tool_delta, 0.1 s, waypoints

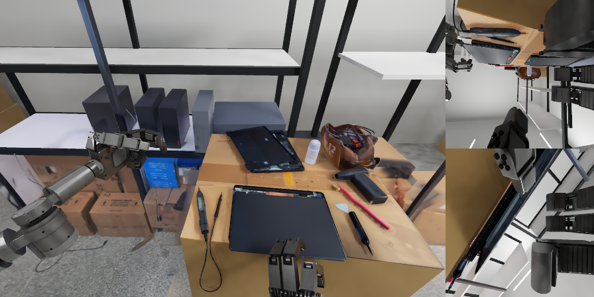R 156 492 265, 13 -1 99, -1 100 1, 28, tips -60 -72 133, -64 -104 128, -41 -123 129, -6 -90 64. L -200 348 498, 97 -15 -18, 23 51 83, 53, tips -57 80 130, -65 137 125, -45 167 130, -11 105 33. Base. Camera 534, 0 58 81, 100 0 0

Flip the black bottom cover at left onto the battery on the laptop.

R500489499500500500503t500500500i500500500m500500500r500500500 L500500500500501501503t500500500i500500500m500500500r500500499 B500500500
